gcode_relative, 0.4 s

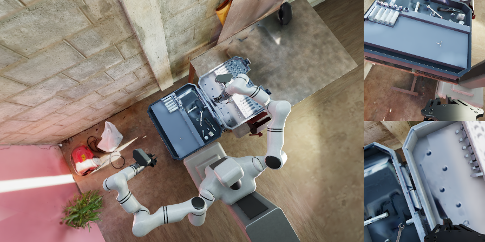R 420 -225 77, 2 10 -99, -32 -94 -11, 3. L 314 325 128, 1 -41 -91, -97 -24 10, 19. Camera 320 122 1086, 11 -6 -99, -51 -86 0

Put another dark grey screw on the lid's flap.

T1 G91 G1 X-50.9 Y-145.3 Z-9.5 A-4.4 B1.2 C-12.3 S0.0
T2 G91 G1 X0.0 Y0.0 Z0.0 A0.0 B0.0 C0.0 S19.2
